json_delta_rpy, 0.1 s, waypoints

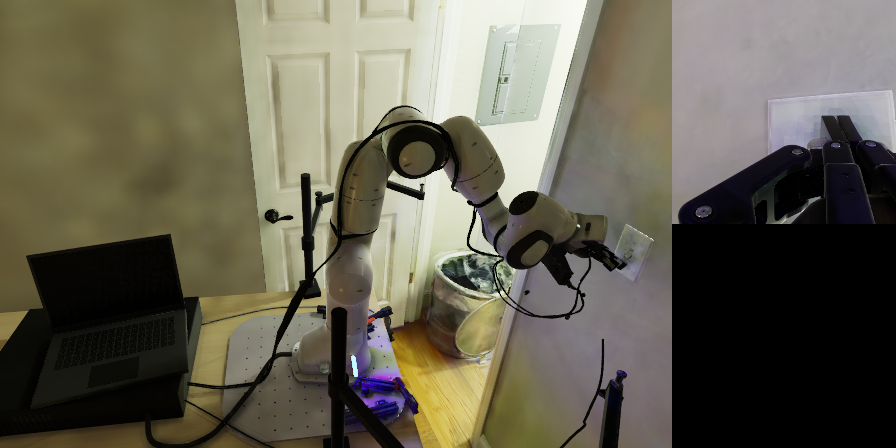R -678 56 303, -84 6 -53, -9 -100 2, 0. Camera 140 842 954, -11 -85 -52, -99 13 0

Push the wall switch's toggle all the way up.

{"arm": {"position": {"x": -0.2, "y": 0.1, "z": 12.2}, "rotation": {"roll": 1.3, "pitch": -1.4, "yaw": 0.9}}}
